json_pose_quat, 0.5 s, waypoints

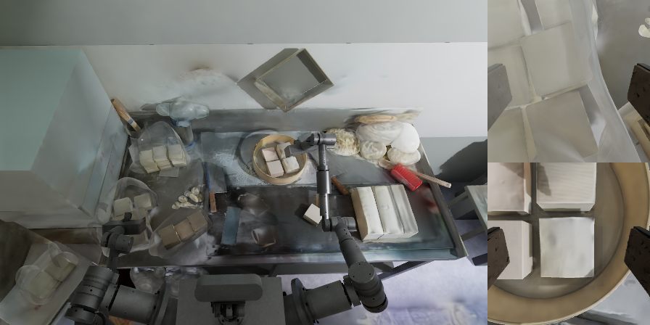R 723 -326 149, 36 10 -93, 24 -97 -1, 78. L 365 454 148, 54 2 -84, 2 -100 -1, 78. Camera -99 -24 1400, 52 -2 -85, -2 -100 1
{"right": {"position": [0.723, -0.326, 0.149], "rotation": [0.026, -0.975, -0.116, -0.190], "gripper": 0.078}, "left": {"position": [0.365, 0.454, 0.148], "rotation": [0.009, -0.959, -0.010, -0.284], "gripper": 0.078}}

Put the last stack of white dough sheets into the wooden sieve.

{"right": {"position": [0.552, -0.373, 0.113], "rotation": [0.174, -0.929, -0.274, -0.177]}}
